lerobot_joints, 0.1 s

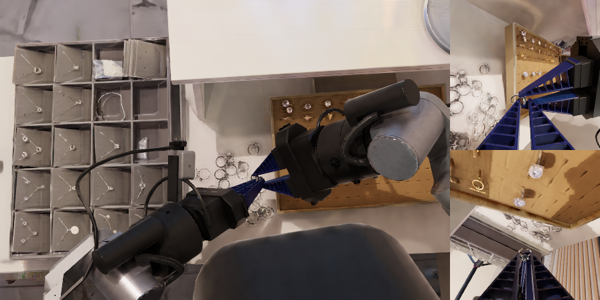R joints -17 -36 21 -113 -67 76 9, 293 -58 92, 8 59 -80, -90 -31 -32, 18. L joints -9 38 -47 -116 37 24 46, 287 -50 92, 44 -78 -44, -26 -59 77, 14. Camera 116 29 1113, 22 -4 -97, -16 -99 0
{"right_j1.pos": -16.8, "right_j2.pos": -36.2, "right_j3.pos": 20.6, "right_j4.pos": -112.8, "right_j5.pos": -66.8, "right_j6.pos": 75.9, "right_j7.pos": 9.3, "right_grip.pos": 17, "left_j1.pos": -8.7, "left_j2.pos": 38.2, "left_j3.pos": -47.4, "left_j4.pos": -115.8, "left_j5.pos": 37.1, "left_j6.pos": 24.0, "left_j7.pos": 46.3, "left_grip.pos": 13}

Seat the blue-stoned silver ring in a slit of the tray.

{"right_j1.pos": -16.9, "right_j2.pos": -36.4, "right_j3.pos": 20.7, "right_j4.pos": -112.9, "right_j5.pos": -66.8, "right_j6.pos": 76.0, "right_j7.pos": 9.2, "right_grip.pos": 11, "left_j1.pos": -7.5, "left_j2.pos": 40.1, "left_j3.pos": -46.8, "left_j4.pos": -118.1, "left_j5.pos": 37.3, "left_j6.pos": 24.3, "left_j7.pos": 45.9, "left_grip.pos": 13}
